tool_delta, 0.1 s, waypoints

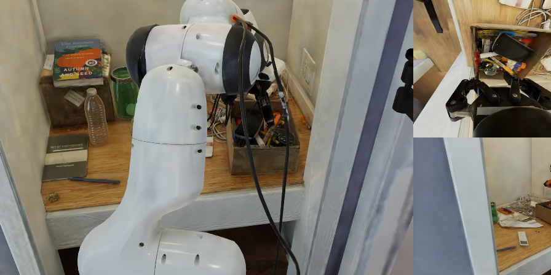R 178 792 1100, 32 95 4, -10 0 99, 71. Camera 961, 0 62 79, 100 0 0

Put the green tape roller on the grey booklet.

R480509522504501509501
